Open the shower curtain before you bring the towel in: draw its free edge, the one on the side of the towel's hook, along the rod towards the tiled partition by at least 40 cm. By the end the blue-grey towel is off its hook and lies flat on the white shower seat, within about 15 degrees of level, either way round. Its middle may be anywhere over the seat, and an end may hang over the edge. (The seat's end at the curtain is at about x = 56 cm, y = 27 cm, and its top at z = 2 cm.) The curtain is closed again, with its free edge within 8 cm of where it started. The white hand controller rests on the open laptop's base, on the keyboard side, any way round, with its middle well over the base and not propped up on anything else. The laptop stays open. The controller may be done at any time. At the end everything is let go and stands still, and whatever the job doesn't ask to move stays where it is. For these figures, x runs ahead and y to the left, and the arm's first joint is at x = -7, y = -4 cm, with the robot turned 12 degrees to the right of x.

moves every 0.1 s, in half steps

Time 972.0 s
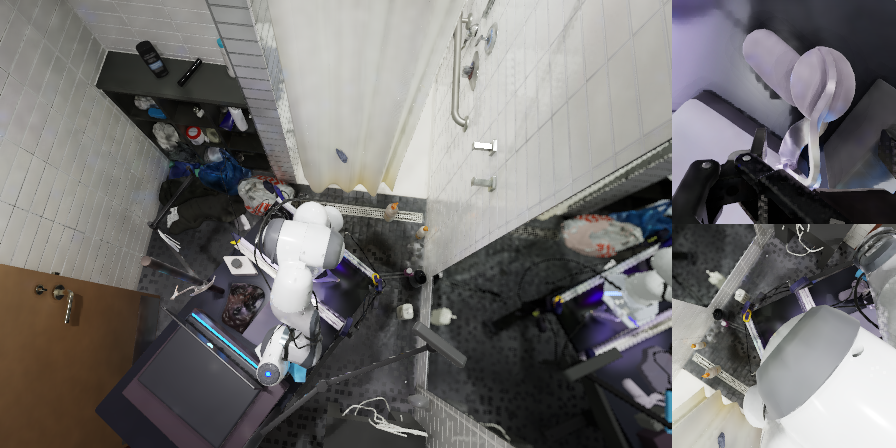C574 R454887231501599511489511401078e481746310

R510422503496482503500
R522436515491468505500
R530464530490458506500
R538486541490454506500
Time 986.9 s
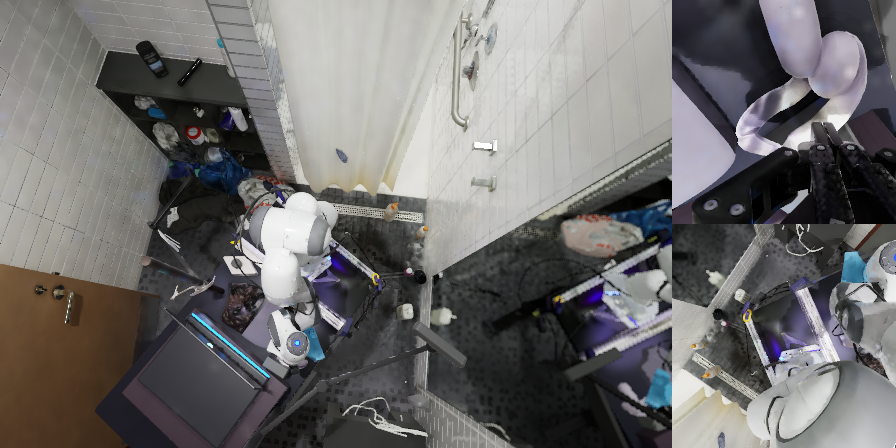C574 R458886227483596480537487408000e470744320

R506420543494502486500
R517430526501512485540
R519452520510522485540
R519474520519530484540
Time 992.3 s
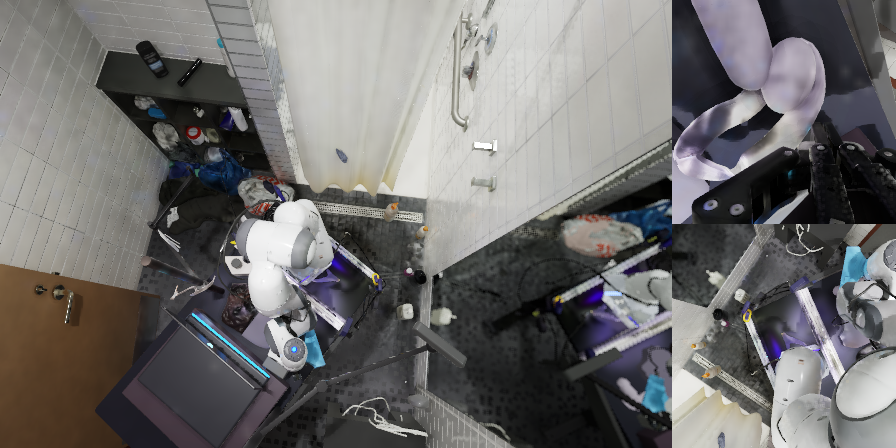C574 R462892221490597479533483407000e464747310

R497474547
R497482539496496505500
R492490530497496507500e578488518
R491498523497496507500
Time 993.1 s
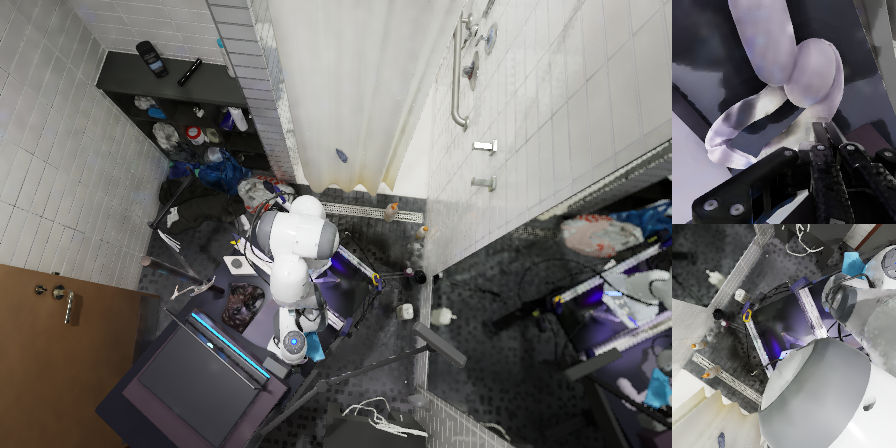C574 R461889225489597478534483408000e478744315

R505502504
hold
hold
hold
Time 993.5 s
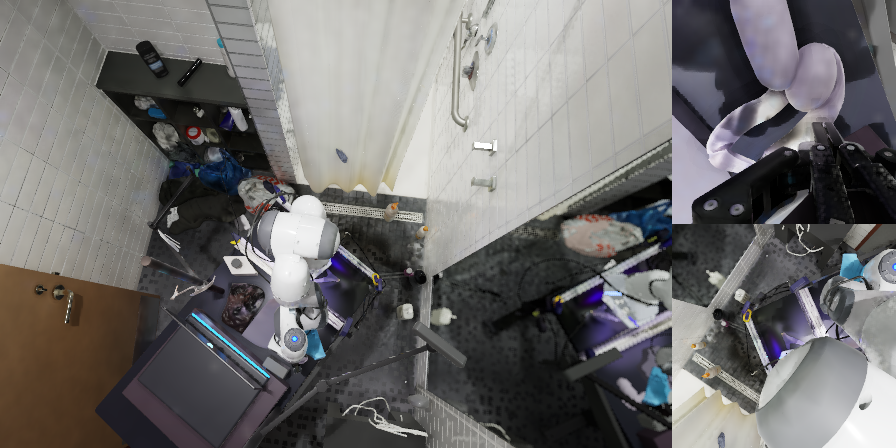C574 R461890226489597477535482408000e478744315

hold
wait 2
R509492527503504499500
R519482553504506500500
R526476570504508500500e619494575
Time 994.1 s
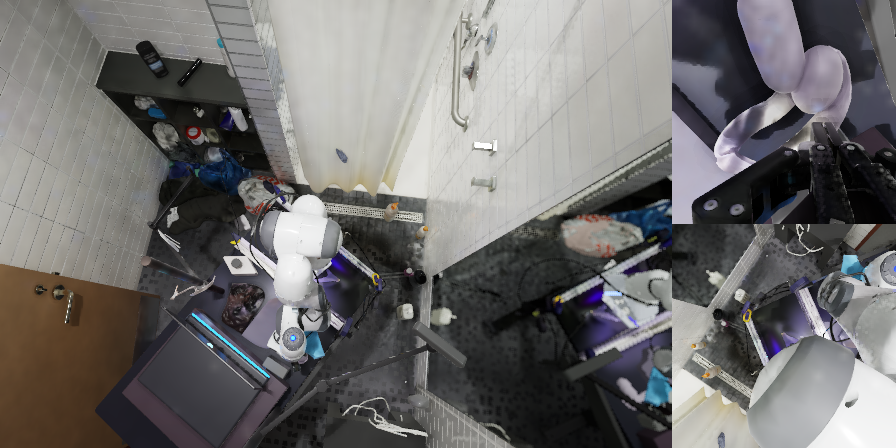C574 R461890227490597478533482407000e480744315

R534472583509520500500e627496587
R534472587513530500500e621498596
R531472584515538496500
R523478577518542495500
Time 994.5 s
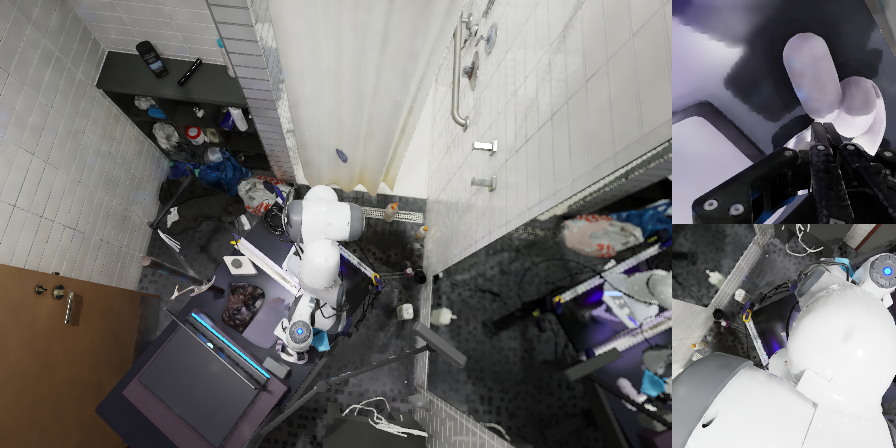C574 R466889239490598485522488403000e495744324

R522486575517546493500
R525492572518548491500
R527522559515542492500
R525548545512534493500
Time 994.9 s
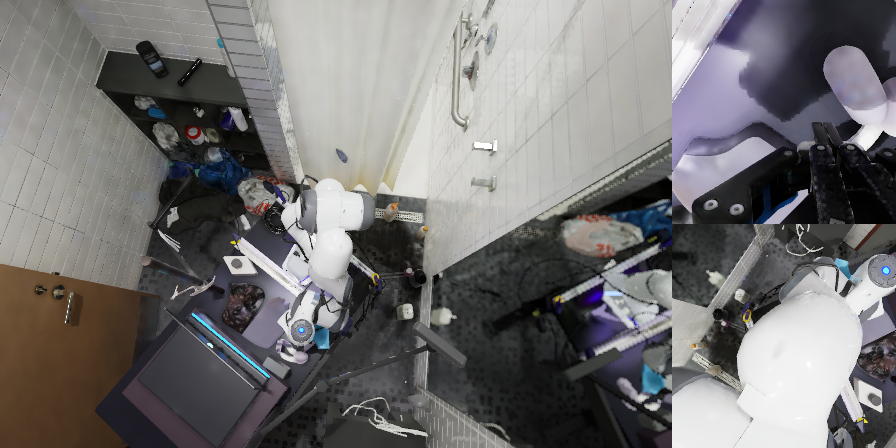C574 R468888249490599496501496400000e503745332

R524576529508524493500e447496421
R518594513505516494500e396496384
R518576500503510490500
R524560492500508487500
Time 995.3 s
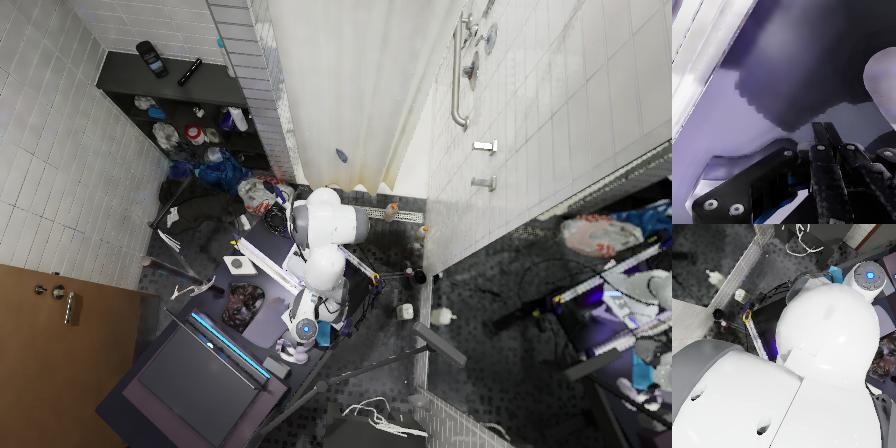C574 R467899255487599501494500400000e497745321

R529542485499508484500
R542526473498514486500
R553510463496522485500
R549504462495520487500
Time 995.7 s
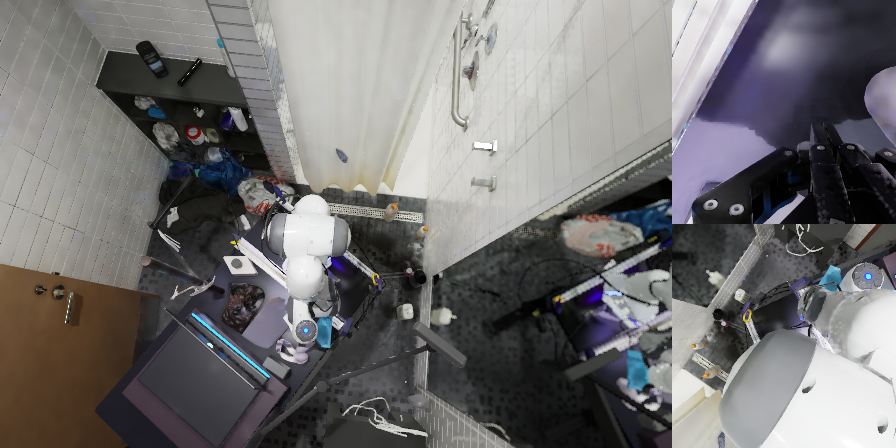C574 R469903254489599501491500400000e485744315

R553500459496522489500
R553502463501524489500
R557504461503528488500
R554504457504528491500
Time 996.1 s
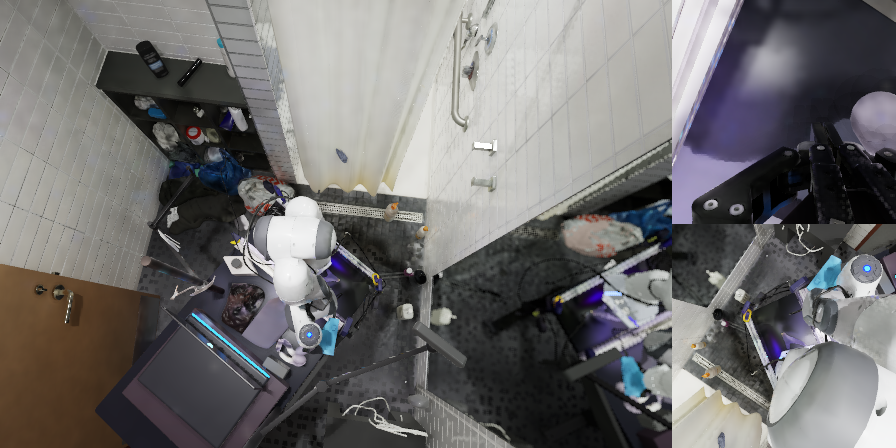C574 R476903247493600498481497402000e475745313

R549504453504528491500
R546506451503530493500
R533502465505522494500
R520496481506516496500
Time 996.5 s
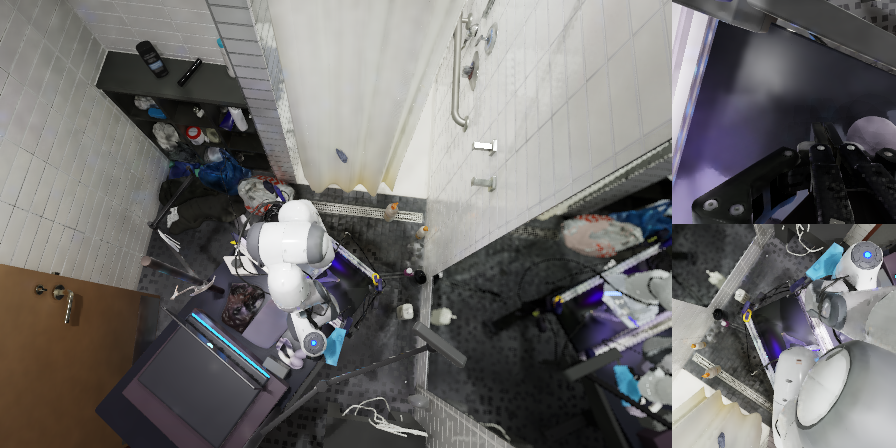C574 R481902241496600498471497404000e471746310

R510470494506516496500
R504442502505520498500
R493418505504520500500e452484590
R484402510504520506500e403492613
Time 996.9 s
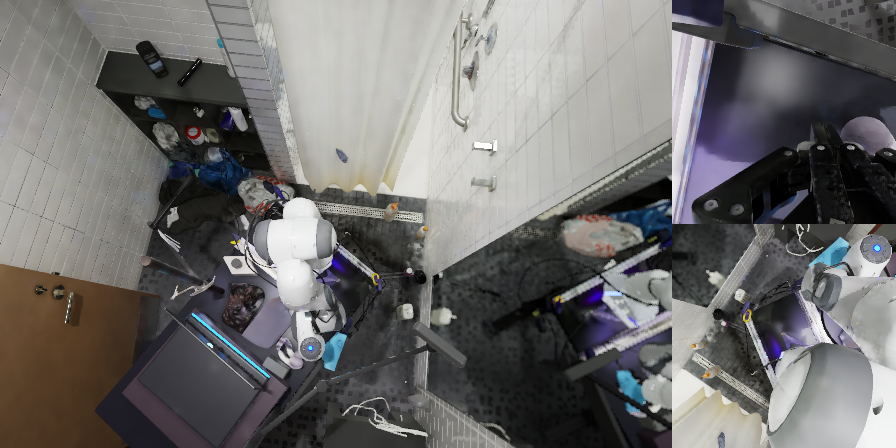C574 R482899241499600501463501407000e477745313

R461404508501526507540e365498615
R445404500498534504540e327502616
R447412495496534498540e298506607
R432422494496540494540e275510599
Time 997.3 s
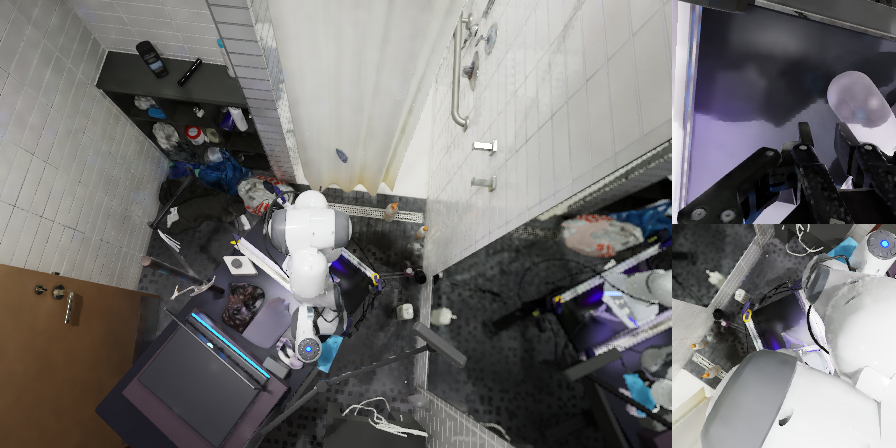C574 R476893241493600502457499410020e486744319

R425436495497540492540e263514586
R429452495499538493540e261518572
R457470497501526494540e267522555
R474482494503520495539e270524545
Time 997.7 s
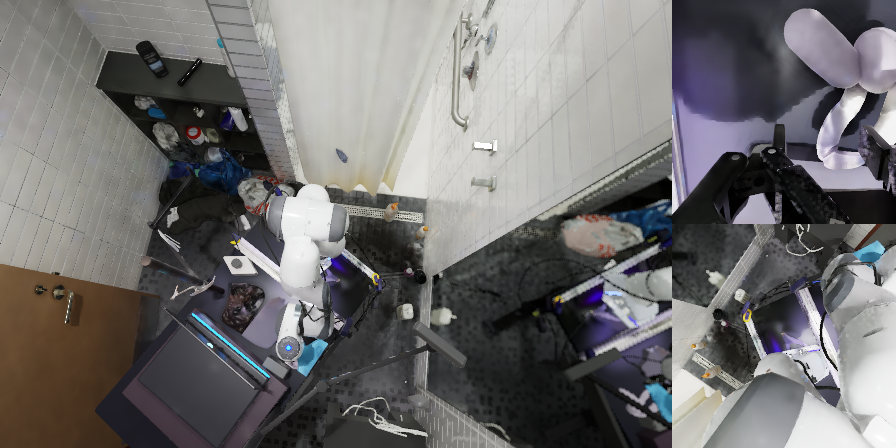C574 R462886241495600501442498419058e484742325

R485488495503516495530e273526542
R484488492503516495522e273526544
R481488493502516496513e273526544
R482488491504516497505e274526545
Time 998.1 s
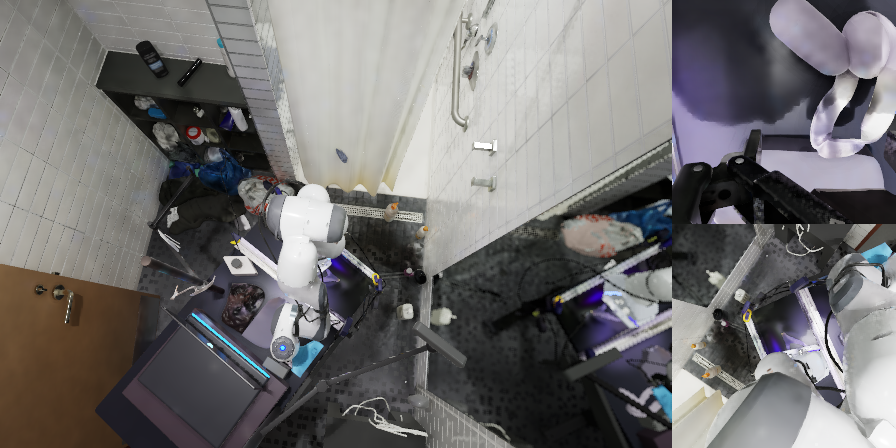C574 R459885241496600500438498422085e483742325

R484490492504514497500e274526547
R486490493504514497500e274526547
R486490493504514497500e275526548
R486492491504514497500e274528549
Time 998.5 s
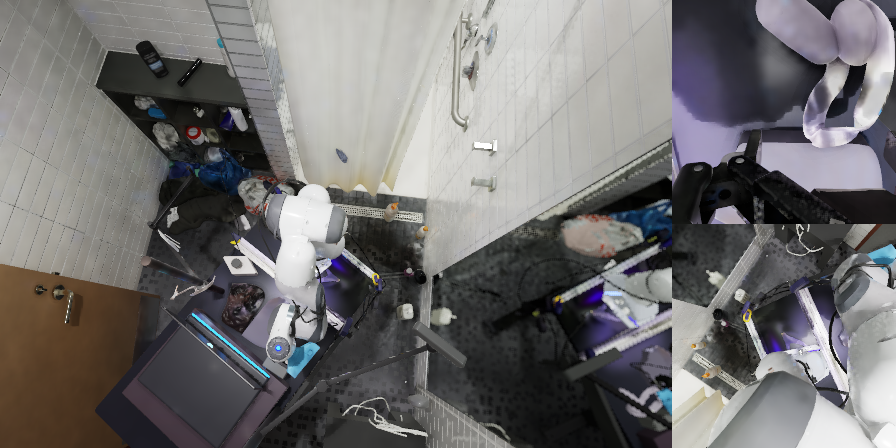C574 R456884241496600500435498424084e483742325

R493492492504510497500e275528548
R499494493504508497500e275528548
R503496493504508495500e277528548
R503496493504506495500e277528548
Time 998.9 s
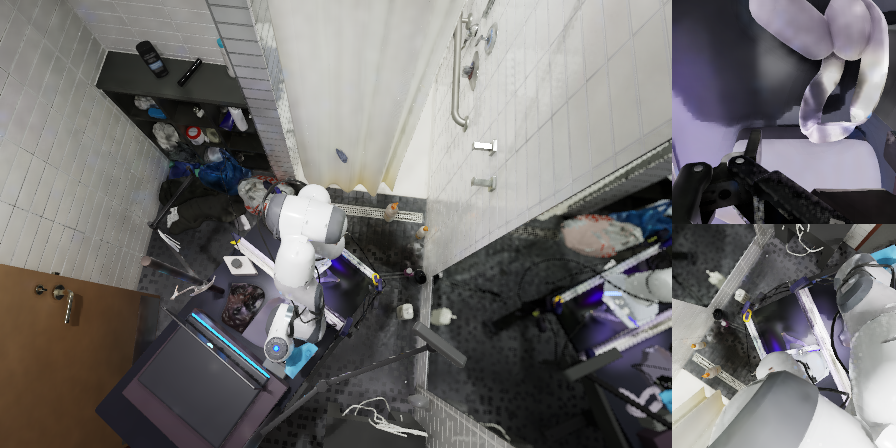C574 R455884241496600501434498425084e483742325

R503496493504506497500e277528548
R503496493504506497500e277528548
R505498494502506496500e277528548
R505500494e277528548
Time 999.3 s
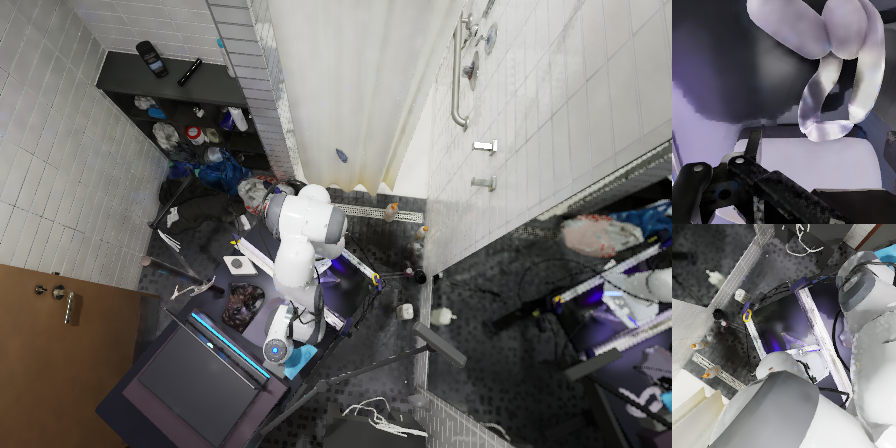C574 R455883240496600502432499426084e483742325

R504502495e277528548
R505504498e276526550
R505504498e278526551
Re279526554
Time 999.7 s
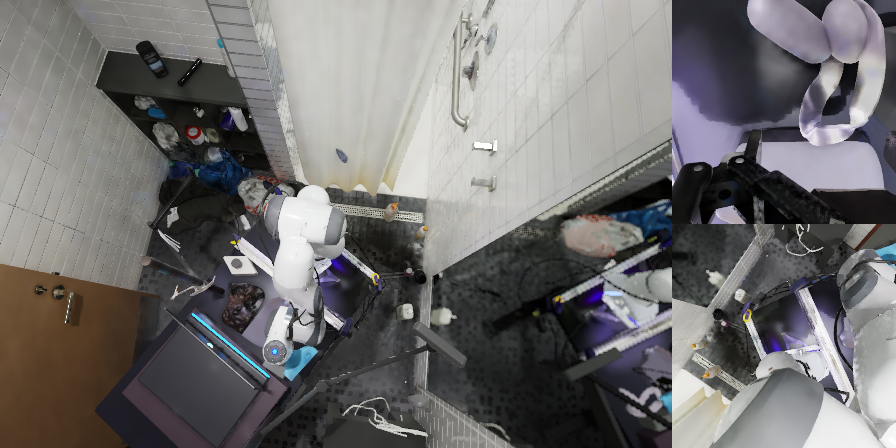C574 R455884240498600502432500427084e483742324

Re280526556
R496498500e282526557
R493498501e282526557
R493498501e282526557
R495498502e282526557
R495498502e282526557
R495498502e282526557
R495498502501454498500
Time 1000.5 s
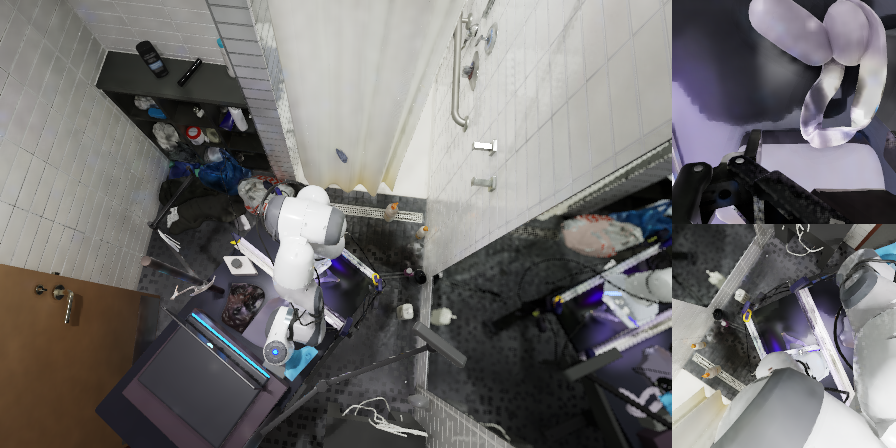C574 R456884240498600502433500426084e482742324

R495498502503406499500
R495498502504368497500
R496498500504350497500
R496498500502342496500
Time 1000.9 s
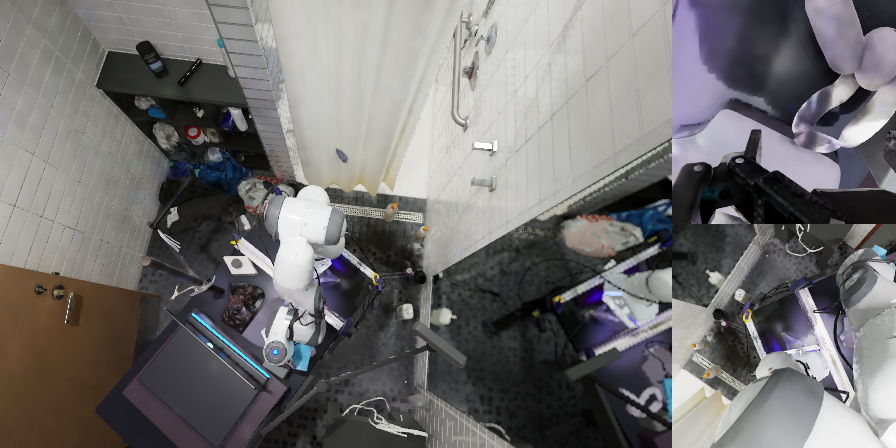C574 R456884240498600503486503401084e482742324

R496498500503336495500
R496498498503332495500e514500498
R496498498503328495500e516500499
R498498499502320496500
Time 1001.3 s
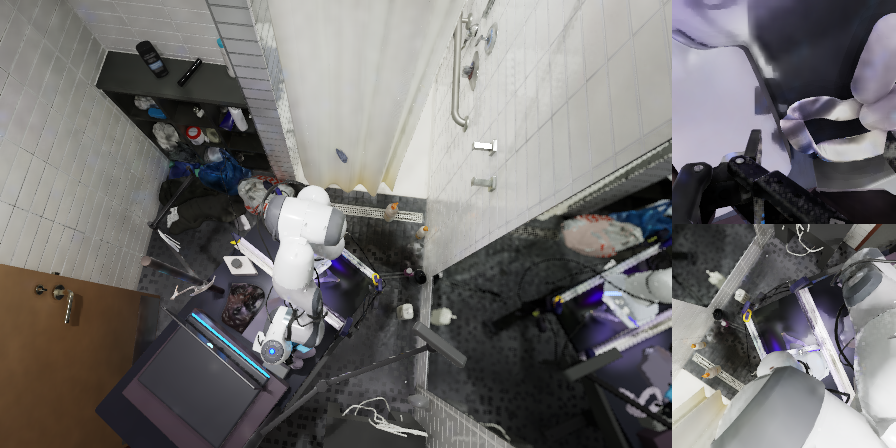C574 R455884240499600503553503415084e483743324

R505500498504312497500
R510500498504306497500
R512500497504302497500e522502500
R512500497504300497500e524502500
